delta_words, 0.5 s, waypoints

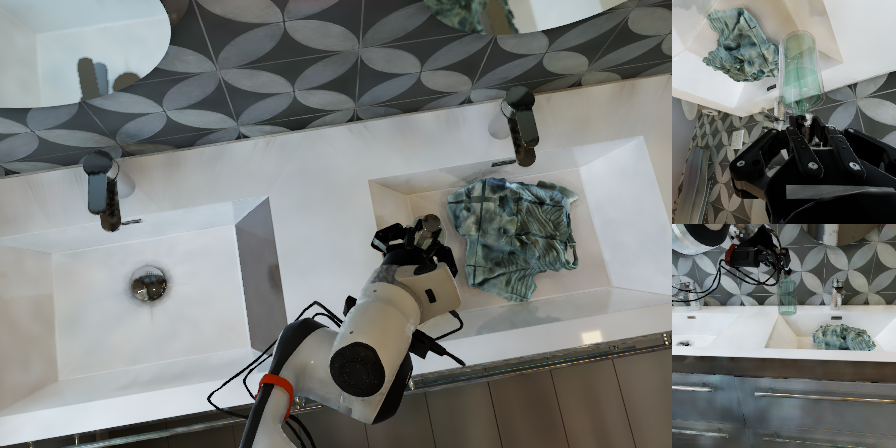R 145 1042 258, 35 67 66, -89 1 46, 31. Camera 1375, 0 97 25, 100 0 0

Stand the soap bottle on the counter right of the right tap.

R right 200 down 6 away 41 ccw 10 close 31
